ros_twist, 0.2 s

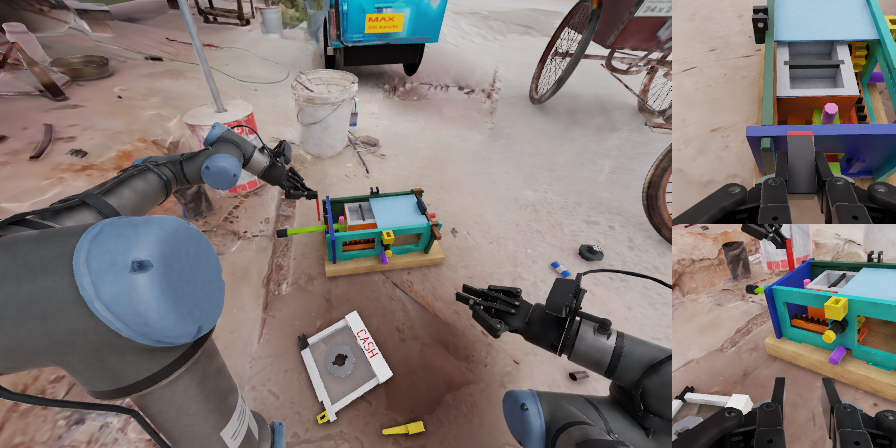R 338 -255 252, 60 70 -39, 70 -70 -17, 27. L 671 139 242, 12 -69 -71, -99 -17 0, 19. Camera 94 4 750, 66 6 -75, 6 -100 -3

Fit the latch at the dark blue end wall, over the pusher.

right_twist: {linear: {x: 0.000, y: 0.000, z: 0.000}, angular: {x: 0.00, y: 0.00, z: 0.00}}
right_gripper: {position: 0.027}
left_twist: {linear: {x: 0.006, y: -0.028, z: 0.004}, angular: {x: -0.03, y: -0.03, z: 0.03}}
left_gripper: {position: 0.000}
